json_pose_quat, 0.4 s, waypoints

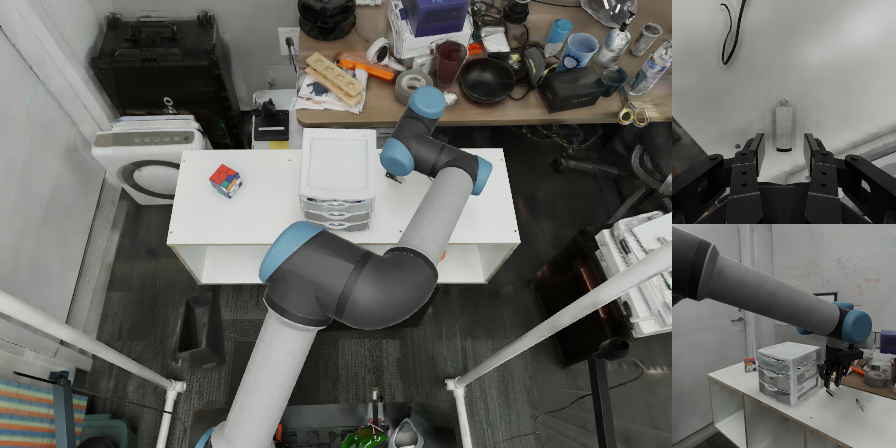R 787 -233 49, 7 11 -99, -86 51 0, 36. Camera 89 -74 1116, 45 1 -89, 0 -100 -1
{"arm": {"position": [0.787, -0.233, 0.049], "rotation": [0.057, -0.492, 0.868, 0.034], "gripper": 0.036}}

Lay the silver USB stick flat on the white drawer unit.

{"arm": {"position": [0.791, -0.227, 0.022], "rotation": [0.057, -0.491, 0.869, 0.034]}}
